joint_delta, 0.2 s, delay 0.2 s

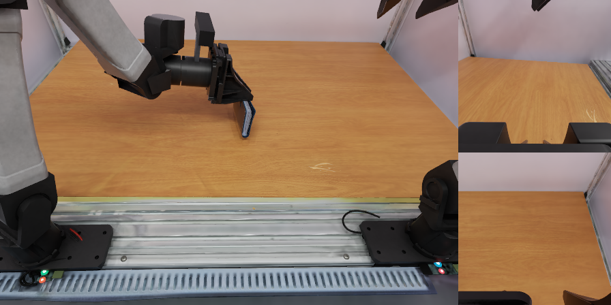R joints -1 72 74 -43 1 0, 337 -311 253, 76 -2 -65, -2 -100 1, 72. L joints -31 109 44 50 50 11, 307 -29 91, 13 -98 -16, -99 -13 0, 18. Camera -196 31 425, 70 -3 -71, -3 -100 2

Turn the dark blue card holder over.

L493568535555553478496
